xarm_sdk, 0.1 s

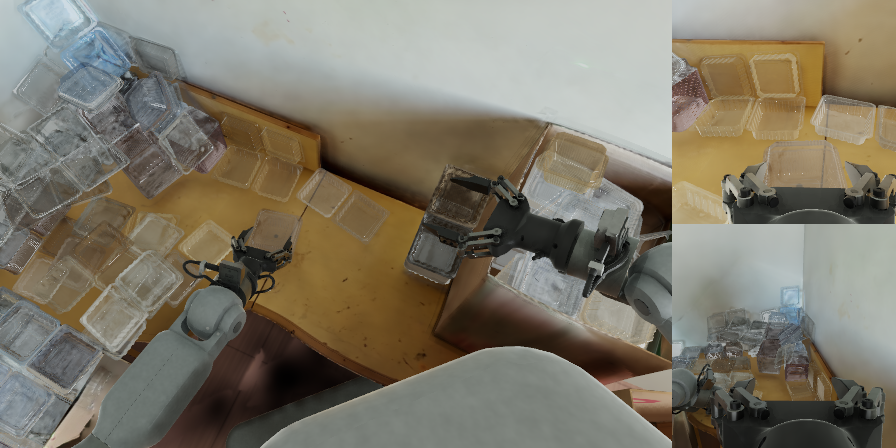R 364 -272 440, 76 56 -33, 60 -80 1, 88. L 574 -34 80, 69 -49 -53, -58 -81 0, 89. Camera 99 -9 1080, 40 -15 -90, -35 -94 0
right.set_servo_cartesian([364.0, -272.5, 439.5, 178.2, -70.6, 38.3])
right.set_gripper_position(840)
left.set_servo_cartesian([573.9, -34.4, 80.0, -179.9, -57.9, -35.7])
left.set_gripper_position(842)

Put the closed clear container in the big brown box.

right.set_servo_cartesian([391.6, -243.2, 432.8, 184.1, -69.2, 36.1])
right.set_gripper_position(850)
left.set_servo_cartesian([558.4, -24.0, 105.6, -180.2, -58.2, -35.6])
left.set_gripper_position(850)
